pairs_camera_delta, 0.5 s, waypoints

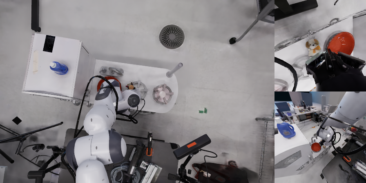R -119 20 1447, -30 -8 95, -82 -50 -29, 8. Camera 1474, 0 -10 -100

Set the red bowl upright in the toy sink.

position x=+3 y=+3 z=+3 rotation rx=-2.6 ry=+3.0 rz=+0.0 grip=-8
